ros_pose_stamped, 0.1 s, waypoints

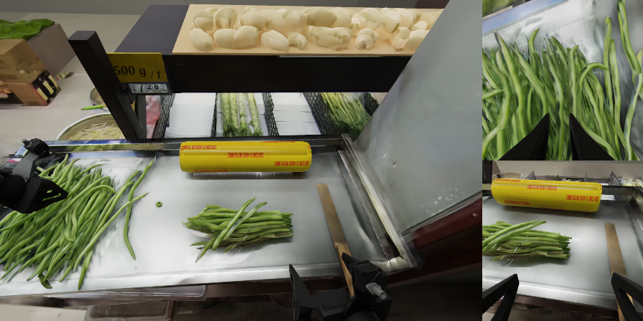R 438 -329 128, 87 14 -48, 16 -99 0, 99. L 623 233 77, 40 -17 -90, -38 -93 0, 22. Camera 367 -176 523, 61 -5 -79, -4 -100 3
right_pose: {position: {x: 0.4383, y: -0.3292, z: 0.1282}, orientation: {x: -0.857, y: -0.068, z: -0.510, w: 0.040}}
right_gripper: {position: 0.0990}
left_pose: {position: {x: 0.6226, y: 0.2326, z: 0.0772}, orientation: {x: 0.957, y: -0.188, z: 0.216, w: 0.044}}
left_gripper: {position: 0.0215}

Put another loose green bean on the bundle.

right_pose: {position: {x: 0.4387, y: -0.3290, z: 0.1279}, orientation: {x: -0.856, y: -0.067, z: -0.511, w: 0.041}}
right_gripper: {position: 0.1000}
left_pose: {position: {x: 0.6212, y: 0.2358, z: 0.0749}, orientation: {x: 0.957, y: -0.188, z: 0.215, w: 0.042}}
left_gripper: {position: 0.0221}
